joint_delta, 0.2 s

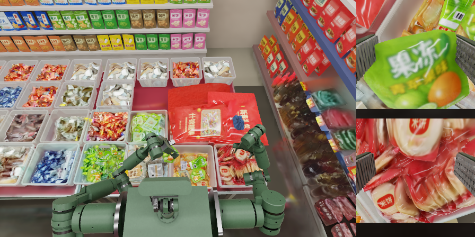R joints 143 -76 69 103 41 -142 -117, 383 -455 216, 5 -2 -100, -43 -90 0, 82. L joints -122 -118 146 -93 -12 110 -10, 420 -23 219, 20 -33 -92, -86 -51 0, 75. Camera -114 -35 1403, 55 -1 -83, -3 -100 0

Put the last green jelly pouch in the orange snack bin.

R500500500500500500500503 L495451530607497411520495
